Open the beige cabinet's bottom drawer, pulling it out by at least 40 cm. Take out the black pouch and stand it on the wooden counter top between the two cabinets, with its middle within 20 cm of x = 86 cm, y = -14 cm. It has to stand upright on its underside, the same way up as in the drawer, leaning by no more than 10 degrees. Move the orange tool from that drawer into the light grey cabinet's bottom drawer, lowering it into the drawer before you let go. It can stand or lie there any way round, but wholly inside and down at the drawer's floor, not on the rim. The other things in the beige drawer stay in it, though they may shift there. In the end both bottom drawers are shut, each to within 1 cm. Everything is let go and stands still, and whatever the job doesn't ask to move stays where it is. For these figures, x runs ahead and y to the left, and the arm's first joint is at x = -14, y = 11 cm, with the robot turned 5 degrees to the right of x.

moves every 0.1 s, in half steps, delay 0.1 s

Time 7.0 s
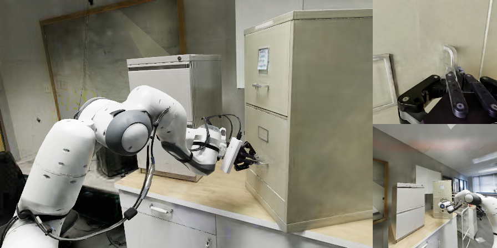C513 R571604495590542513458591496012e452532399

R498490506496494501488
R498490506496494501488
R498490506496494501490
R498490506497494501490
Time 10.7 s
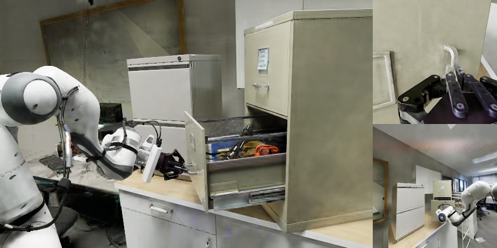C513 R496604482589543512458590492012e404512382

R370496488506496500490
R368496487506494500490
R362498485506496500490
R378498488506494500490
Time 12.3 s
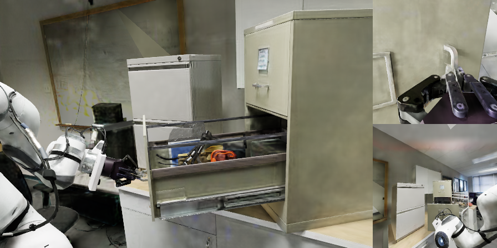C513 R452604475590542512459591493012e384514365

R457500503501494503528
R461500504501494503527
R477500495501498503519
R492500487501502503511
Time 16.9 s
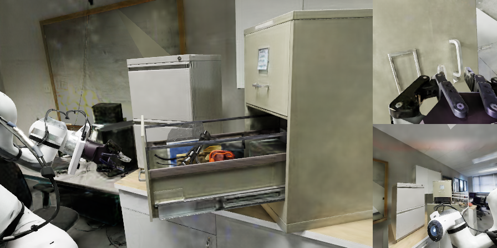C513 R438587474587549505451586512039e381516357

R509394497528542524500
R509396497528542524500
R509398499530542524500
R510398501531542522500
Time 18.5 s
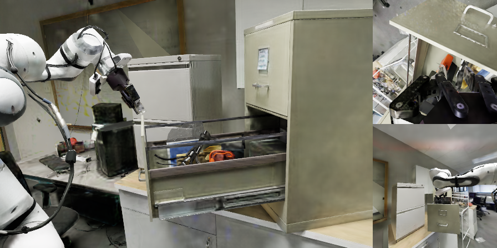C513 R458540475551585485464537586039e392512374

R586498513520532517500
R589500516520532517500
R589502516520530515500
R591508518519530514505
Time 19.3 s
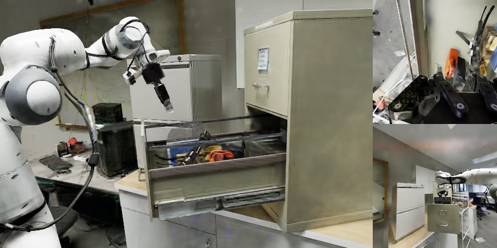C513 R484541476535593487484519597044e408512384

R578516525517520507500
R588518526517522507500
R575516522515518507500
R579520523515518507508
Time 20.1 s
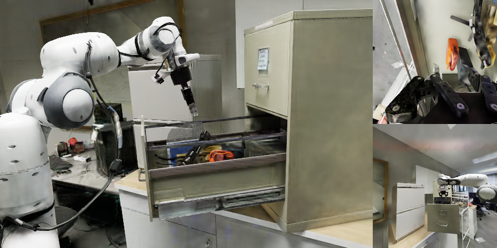C513 R506546479526596492498509600052e423515391

R560514523513516504500
R554512521511516504500
R546510519510514503500
R541510517508512502500
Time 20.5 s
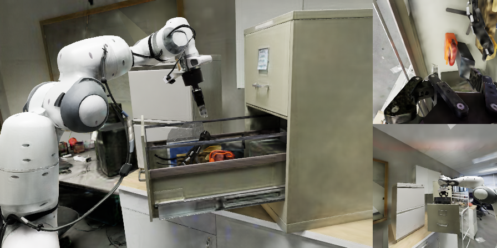C513 R515547480523597495503505600057e429518394

R532510517508512502500
R527510513506510502500
R524508512506510502500
R522508509506510502500
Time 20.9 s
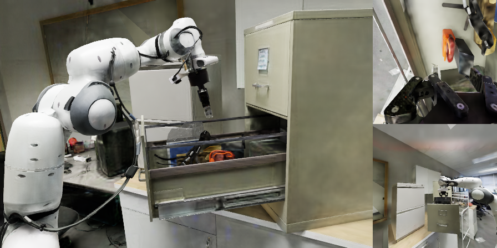C513 R519548481522597497505502600057e433520396

R522508509505510504500
R518508508503510503500
R513508506501510503500
R507508504501508503500
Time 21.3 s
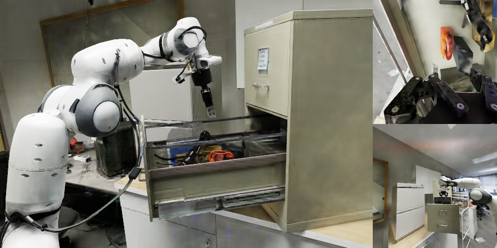C513 R522548482521598499506500600057e435521397

R503508503500508500500
R499506502500508500500
R499506502500508500500
R499506502
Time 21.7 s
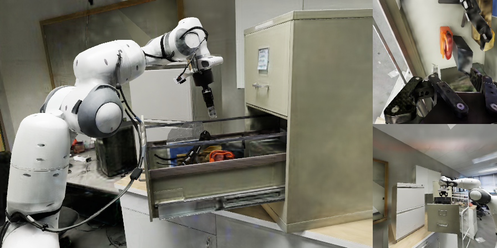C513 R523549482521598499508500600057e436522397

R499506502
R497504503
R497502501
hold
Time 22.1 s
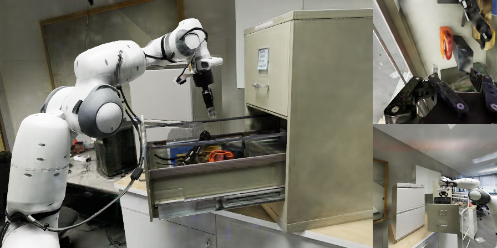C513 R523549483521598498510500599057e436522398

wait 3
R515522511499494497500
R533544523500488494500
R544562533499484489500
R557576539500480487505
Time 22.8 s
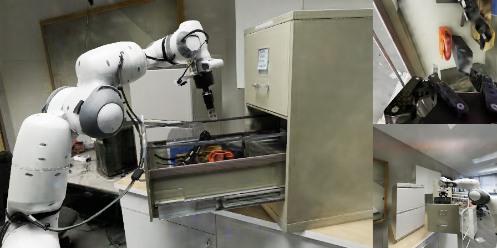C513 R524552484521598499509499600057e437522398

R561580538497478484505
R561574534497478482500
R557570533497478482500
R549562530497480482500
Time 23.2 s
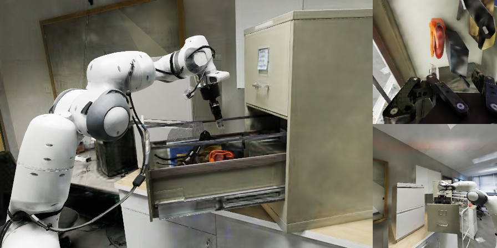C513 R532564491525597501502498600062e440524400

R545554525497480484500
R538544520496482486500
R530536518497486489500
R524528516497488489500
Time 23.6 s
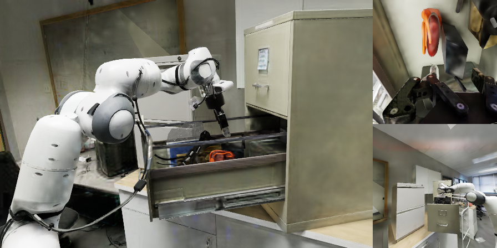C513 R537572495529596503496498600062e442526401

R519524514497490491500
R515520513497490491500
R515518513499492491500
R515516511499492491500
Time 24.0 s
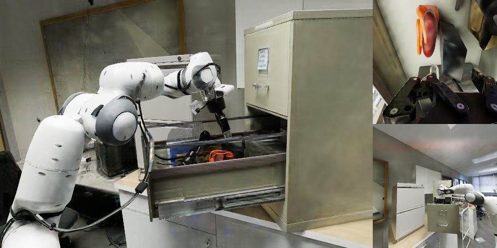C513 R538576497530595503495499600062e443527403

R515516511499492491500
R516516509499492491500
R515512507498494493500
R513508504498494493500
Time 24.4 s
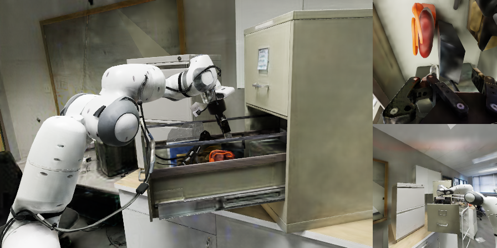C513 R539578498530595503494499600062e444528403

R511504504498494493500
R511500504499494491500
R511500504499494491500
R512500502499494491500
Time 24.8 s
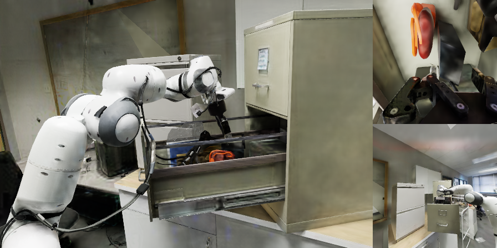C513 R539578499530595503494499600062e444528404

R508502501498494493500
R503502499
hold
R499500496
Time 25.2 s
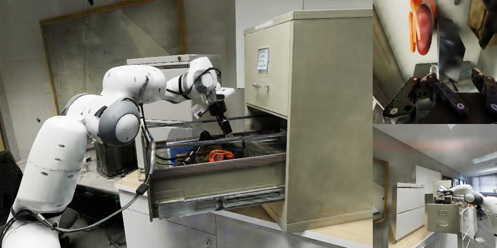C513 R541579499533594503492499600062e444528404

R497498495
R497496495
R497496495
R497496495
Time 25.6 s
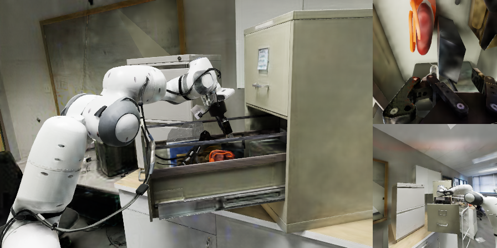C513 R541579499534594503491500600062e444528404

R497496495
hold
hold
hold
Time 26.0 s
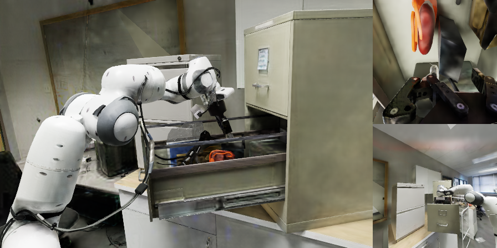C513 R540578499534594503491500600062e444528403

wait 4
R508520502
R518540504
R522554505
R525562506
R527562509
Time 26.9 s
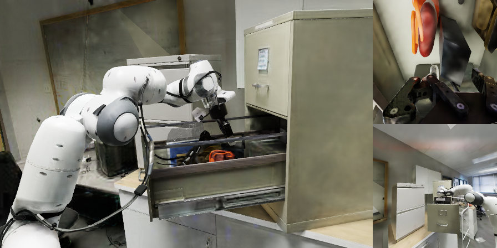C513 R542583498534594503491501600062e444528403

R526558510
R522558511
R520572511
R515572511499500504460
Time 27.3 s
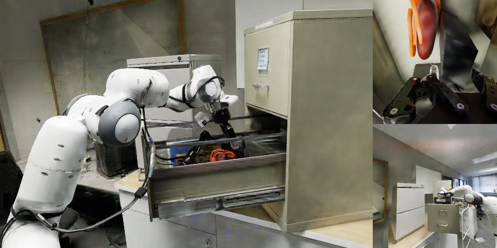C513 R545586498535593504491500600062e445529403

R510572509498500506460
R510544514501500504460
R508518509501500503460
R506508506502502501460
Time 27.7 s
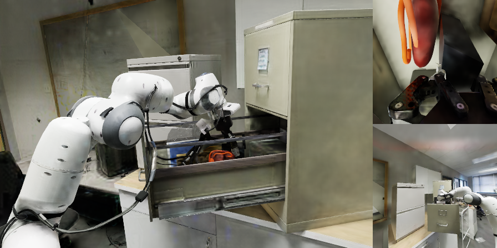C513 R546594499534594503490500599040e447530404

R504510506499502502462
R504508508499502502463
R504508508499502502463
R504508508
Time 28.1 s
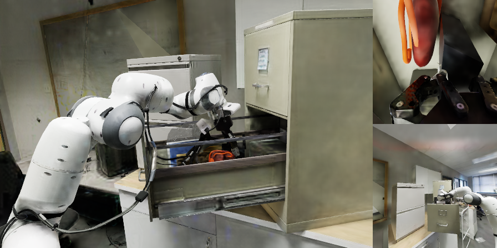C513 R546594499534594503490500599037e447530404

R504508508
R502508507
R500508506
R499484504501500498490
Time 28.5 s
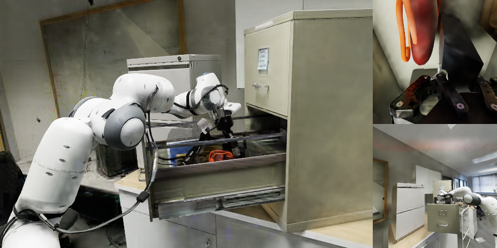C513 R547594499533594503490500600037e448531405

R499462504
R495422503502500494490
R491382501504498489490
R483342501504496487490
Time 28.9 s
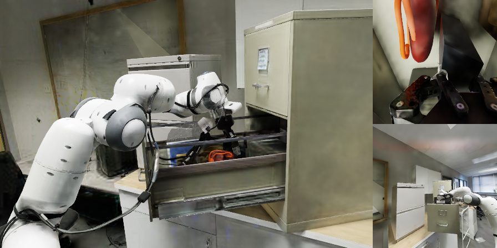C513 R548592500534594504491500600037e448531405

R473318493504494487490
R472352489501494490490
R469352486503492490490
R467352485503490490490
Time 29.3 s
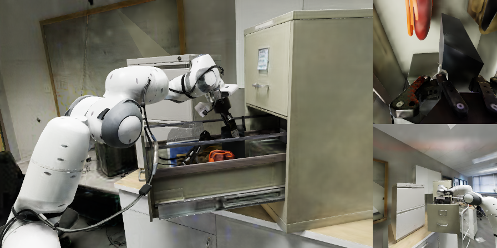C513 R546573500538592506490497599037e445529405

R452350478503486490490
R434348470502482492490
R416368461502476494490
R404390452499474496490
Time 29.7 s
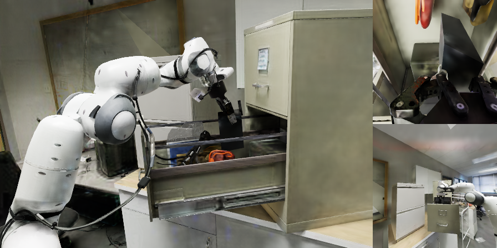C513 R543556499542590510485496599037e441526402

R400414445497472497490
R396430437495472496490
R394440432495472496490
R394442430495472496490
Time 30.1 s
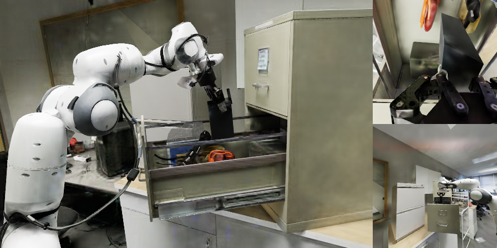C513 R532545496540590515472496596037e433520396

R416454440497480495490
R418452442499480496490
R415452445499476496490
R408446445499472496490
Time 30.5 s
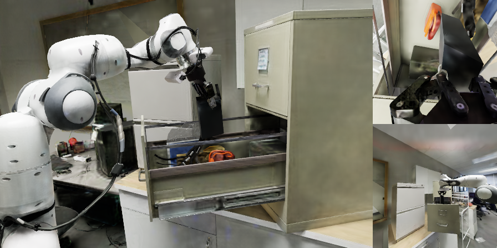C513 R521539490538591517462498593037e423515390

R403440450500470494490
R397436454500468494490
R398438459500468494490
R386432470499462496490
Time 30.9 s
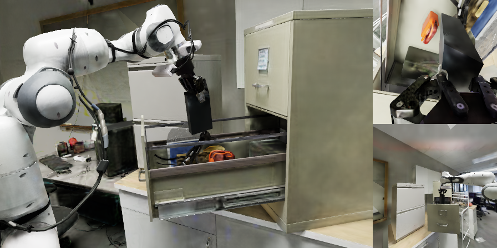C513 R509533488536590522449499586037e415513384

R373426483501454496490
R375426490501454496490
R383428492501456496490
R396432492503460497490
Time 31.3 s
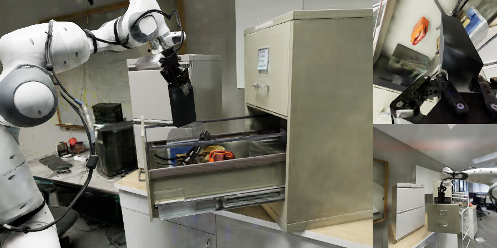C513 R493524488531591529433500574037e408511380

R401438496503462499490
R402442498503462499490
R404446499503464499490
R399454501503466499490
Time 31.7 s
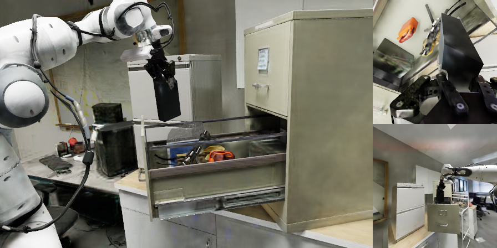C513 R479518490525591533420500560037e404511378

R395462500503466499490
R391468501503468499490
R389472500503468499490
R389476500503470499490
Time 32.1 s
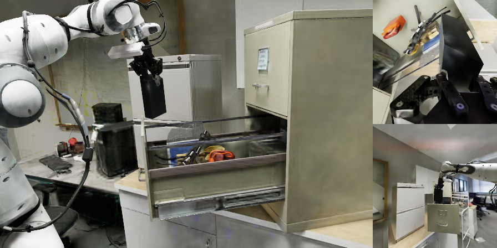C513 R466516493519591536412500547037e402511376

R389480500503470499490
R418482493503478497490
R418484493503478497490
R414486493503476497490
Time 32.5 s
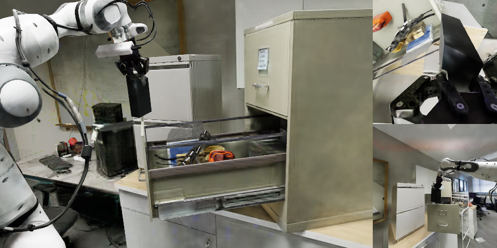C513 R452515496514591538407499536037e400511375

R405488495501474498490
R419488491503480499490
R428486488503482499490
R437484486503484497490
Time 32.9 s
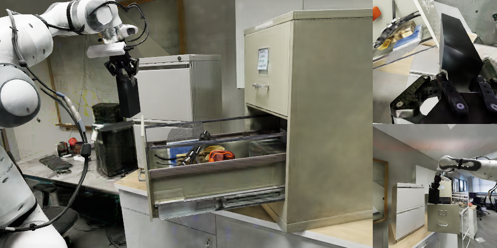C513 R441515499510592539403499526037e399511375

R444486486503484497490
R447486487503486497490
R452486485503488499490
R459486485504490499490
